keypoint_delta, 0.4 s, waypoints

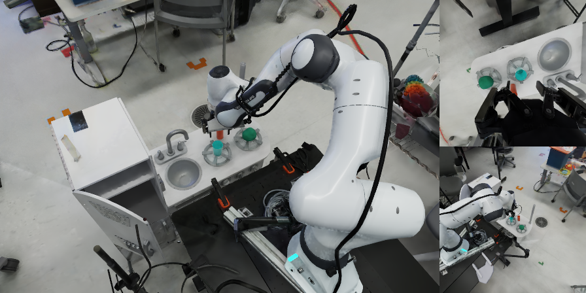R 1 1069 803, 0 100 -1, -98 0 -21, 72. Camera 1240, 0 82 57, 100 0 0

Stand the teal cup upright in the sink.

R493617510504500504496501502
